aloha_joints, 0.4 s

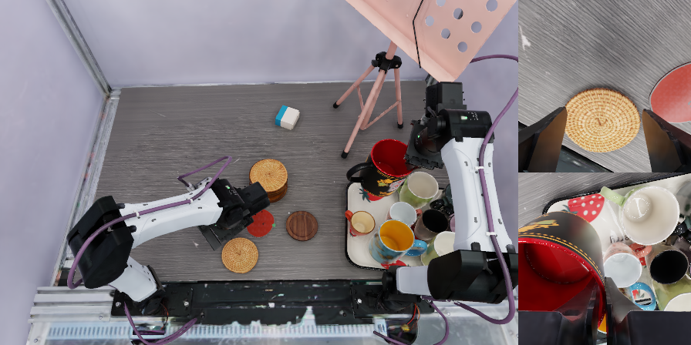R joints -5 77 85 -74 6 13, 263 -336 228, 40 -14 -90, -33 -94 0, 6. L joints -57 88 58 -62 -23 -96, 163 113 62, 30 24 -92, 62 -78 0, 70. Camera -172 10 951, 50 2 -86, -1 -100 -2
[-0.996, 1.543, 1.010, -1.075, -0.401, -1.678, 0.81, -0.094, 1.335, 1.479, -1.284, 0.105, 0.234, 0.07]

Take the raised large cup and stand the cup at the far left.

[-0.995, 1.517, 1.005, -1.099, -0.385, -1.677, 0.80, -0.094, 1.335, 1.479, -1.284, 0.105, 0.234, 0.00]
